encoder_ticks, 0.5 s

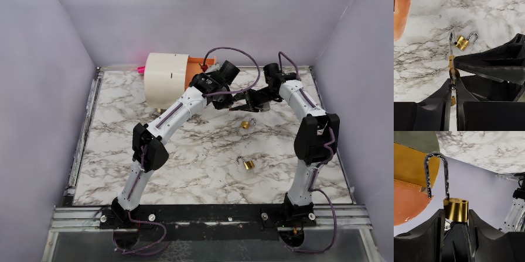R joints 8 115 98 -59 -46 86, 400 -103 180, 8 74 -67, -94 -17 -29, 31. L joints -44 129 136 -61 -8 -59, 392 -81 201, 52 -30 -80, 17 -88 44, 7. Camera -154 49 962, 49 -1 -87, -1 -100 0
2136,3354,3168,1381,1530,3031,31,1545,3510,3595,1351,1956,1374,7

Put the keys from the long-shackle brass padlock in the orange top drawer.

2131,3357,3164,1375,1528,3022,0,1533,3664,3908,1131,1907,1286,0
